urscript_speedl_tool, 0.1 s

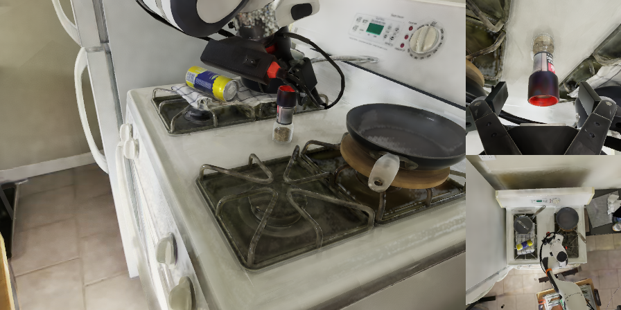R 109 233 602, 35 87 36, -71 0 71, 89. Camera 338, 1 53 85, 100 -3 0

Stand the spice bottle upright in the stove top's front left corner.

speedl(in_tool([-0.008, 0.000, 0.025, 0.00, 0.00, 0.00]), a=5)
rq_move(3)
